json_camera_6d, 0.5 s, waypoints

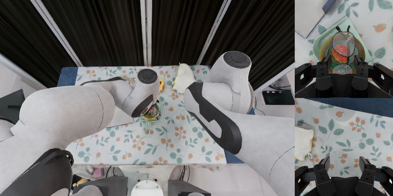R 249 26 720, 3 40 92, 17 90 -40, 58. L 13 54 843, 4 40 92, 61 -74 29, 45. Camera 871, -3 -40 -92
{"right": {"position": [0.249, 0.026, 0.720], "rotation": [0.984, -0.172, 0.037, 0.172, 0.902, -0.396], "gripper": 0.058}, "left": {"position": [0.013, 0.054, 0.843], "rotation": [-0.792, -0.548, 0.270, 0.610, -0.736, 0.294], "gripper": 0.045}}

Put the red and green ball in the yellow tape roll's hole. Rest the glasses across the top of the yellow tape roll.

{"right": {"position": [0.249, 0.026, 0.720], "rotation": [0.984, -0.172, 0.037, 0.173, 0.902, -0.395], "gripper": 0.058}, "left": {"position": [0.000, 0.035, 0.799], "rotation": [-0.792, -0.549, 0.269, 0.610, -0.735, 0.296], "gripper": 0.048}}
